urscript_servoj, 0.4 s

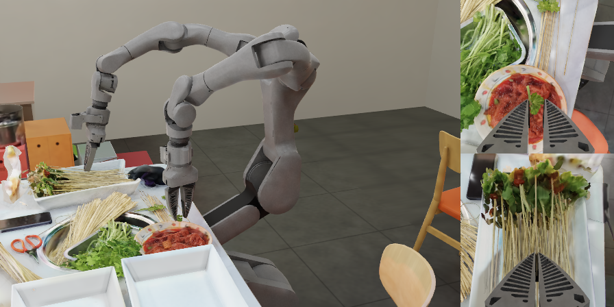R joints 26 -26 -143 -58 140 -51 -7, 412 -253 96, 26 5 -96, 17 -99 0, 2. L joints -47 56 146 -123 -63 53 -33, 160 250 104, 1 -7 -100, -96 -26 1, 27. Base. Camera 438 1677 831, -28 -90 -34, -96 30 0
servoj([0.4606, -0.4467, -2.5024, -1.0203, 2.4431, -0.8865, -0.1281]) # right
rq_move(251) # right
servoj([-0.8253, 0.9823, 2.5417, -2.1424, -1.0937, 0.9164, -0.5679]) # left
rq_move(198) # left
set_base([0.000, 0.000, 0.0000])

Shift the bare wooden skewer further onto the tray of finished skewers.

servoj([0.4588, -0.4448, -2.5024, -1.0189, 2.4425, -0.8866, -0.1272]) # right
rq_move(255) # right
servoj([-0.8888, 1.0706, 2.6560, -2.1081, -0.9645, 0.8518, -0.6577]) # left
rq_move(202) # left
set_base([0.000, 0.000, 0.0002])
